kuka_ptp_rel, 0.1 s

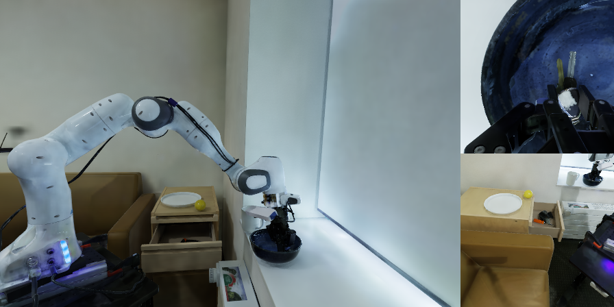R joints -31 55 -17 -82 5 143 -21, 522 -540 256, -3 -21 -98, 40 89 -20, 29. Camera -205 -846 709, 79 60 -13, 60 -80 1

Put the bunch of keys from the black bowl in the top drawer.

PTP_REL {A1 0.26, A2 -0.98, A3 -0.14, A4 -0.62, A5 -0.12, A6 -0.40, A7 0.08}
GRIP(0.0)
